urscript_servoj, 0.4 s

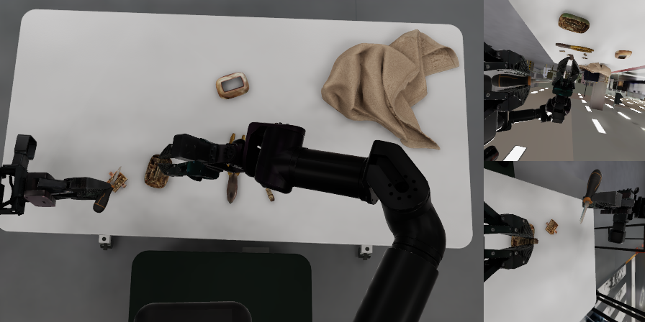R joints -86 -29 114 -99 -69 14 8, 414 123 104, 10 75 -65, 99 -11 2, 11. L joints -73 66 -107 -71 108 60 -77, 336 232 180, 4 -100 -1, 18 0 98, 18. Camera 180 -61 1291, 20 0 -98, 2 -100 0
servoj([-1.5037, -0.5094, 1.9842, -1.7228, -1.2073, 0.2417, 0.1309]) # right
rq_move(225) # right
servoj([-1.2719, 1.1510, -1.8732, -1.2366, 1.8886, 1.0516, -1.3376]) # left
rq_move(206) # left

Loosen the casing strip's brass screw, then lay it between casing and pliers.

servoj([-1.5966, -0.3590, 1.9916, -1.6118, -1.2019, 0.5421, 0.2504]) # right
rq_move(255) # right
servoj([-1.2970, 1.2144, -1.8653, -1.3043, 1.8892, 1.0514, -1.2715]) # left
rq_move(255) # left
